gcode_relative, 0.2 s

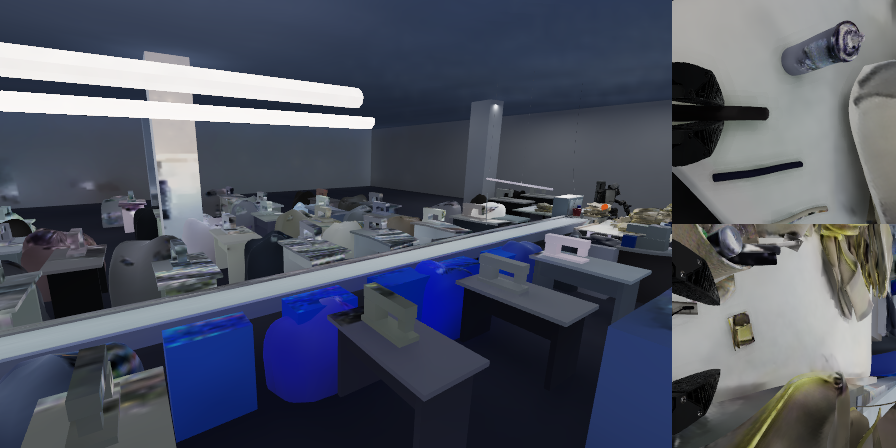R 494 -444 75, 41 -78 -48, -89 -46 0, 65. L 173 455 27, 59 -21 -78, -34 -94 0, 13. Camera 5517 -7418 1355, -95 23 -21, 23 97 0

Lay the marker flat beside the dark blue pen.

T1 G91 G1 X3.9 Y-7.8 Z-7.8 A-0.2 B0.1 C1.2 S66.0
T2 G91 G1 X-0.7 Y-0.4 Z-6.0 A0.0 B0.0 C0.0 S0.0
